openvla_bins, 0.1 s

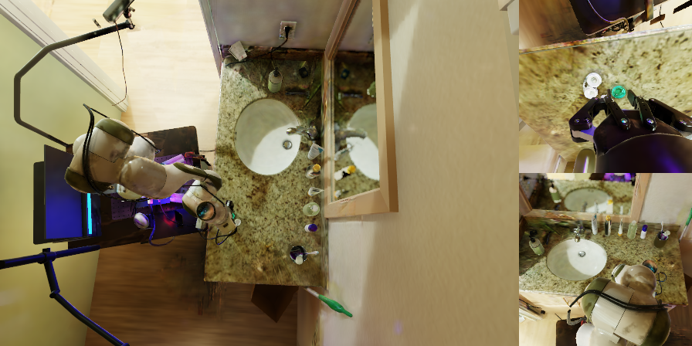R -138 210 1277, 16 21 96, 20 -96 18, 44. Camera 1311, 0 -19 -98

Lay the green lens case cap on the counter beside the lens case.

129 127 124 128 128 128 128
